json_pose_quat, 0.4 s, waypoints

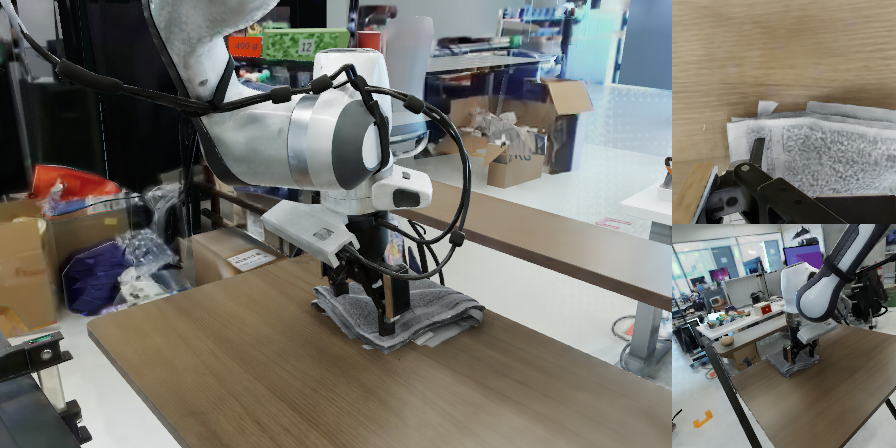R 715 124 9, 9 2 -100, 1 100 2, 86. Camera 252 -398 395, 59 73 -34, 78 -62 0
{"arm": {"position": [0.715, 0.124, 0.009], "rotation": [0.047, 0.004, 0.999, 0.011], "gripper": 0.086}}

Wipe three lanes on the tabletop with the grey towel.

{"arm": {"position": [0.642, 0.099, -0.006], "rotation": [0.043, 0.001, 0.999, -0.001], "gripper": 0.085}}
